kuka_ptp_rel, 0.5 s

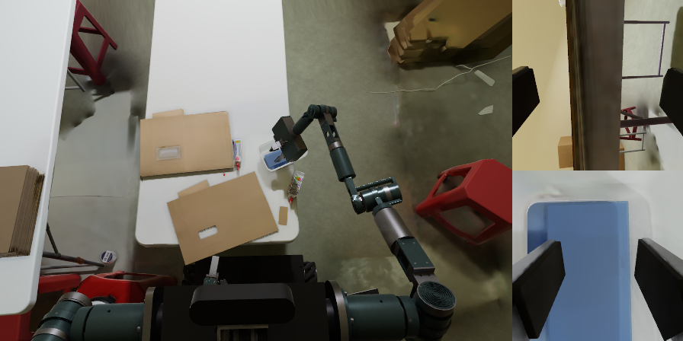R joints -39 92 73 -33 37 89 -101, 571 -120 28, -17 40 -90, 94 35 -2, 43. L joints -42 -85 145 -81 142 66 -34, 166 117 -12, 98 -16 -13, -13 3 -99, 75. Camera 61 -16 1291, 33 -2 -94, -3 -100 1

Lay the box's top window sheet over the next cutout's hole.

R: PTP_REL {A1 0.14, A2 -0.08, A3 0.07, A4 -0.71, A5 -0.02, A6 0.70, A7 0.37}
R: GRIP(42.4)
L: PTP_REL {A1 0.72, A2 -0.52, A3 -1.17, A4 -0.34, A5 1.33, A6 -0.92, A7 -0.72}
L: GRIP(74.8)
